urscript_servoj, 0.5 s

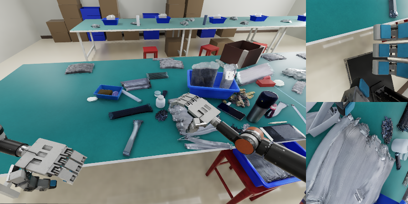R joints 139 -73 26 63 -119 -15 -23, 620 -190 84, 25 1 -97, -97 -7 -25, 140, tips -102 -35 149, -162 -198 129, -133 -217 126, -105 -236 123. L joints -139 -27 -24 96 20 71 105, 310 350 81, 4 -3 -100, 31 -95 4, 18, tips -99 70 133, -89 99 124, -63 114 123, -35 126 115. Torso joints 490. Base. Head 0 41. Camera 126 1 655, 75 0 -66, 0 -100 1
servoj([2.4196, -1.2697, 0.4528, 1.1071, -2.0802, -0.2570, -0.3952]) # right
rq_move(4) # right
set_thumb([-0.102, -0.035, 0.149]) # right
set_index([-0.162, -0.198, 0.129]) # right
set_middle([-0.133, -0.217, 0.126]) # right
set_ring([-0.105, -0.236, 0.123]) # right
servoj([-2.4229, -0.4667, -0.4184, 1.6799, 0.3477, 1.2328, 1.8319]) # left
rq_move(223) # left
set_thumb([-0.099, 0.070, 0.133]) # left
set_index([-0.089, 0.099, 0.124]) # left
set_middle([-0.063, 0.114, 0.123]) # left
set_ring([-0.035, 0.126, 0.115]) # left
set_torso([0.490])
set_base([0.000, 0.000, 0.0000])
set_head([0.0000, 0.7169])

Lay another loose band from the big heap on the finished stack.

servoj([2.4134, -1.1940, 0.4397, 1.1526, -2.0924, -0.2817, -0.3483]) # right
rq_move(0) # right
set_ring([-0.104, -0.235, 0.124]) # right
rq_move(222) # left
set_index([-0.088, 0.098, 0.124]) # left
set_middle([-0.063, 0.114, 0.122]) # left
set_ring([-0.035, 0.125, 0.114]) # left
set_base([0.000, 0.000, -0.0001])
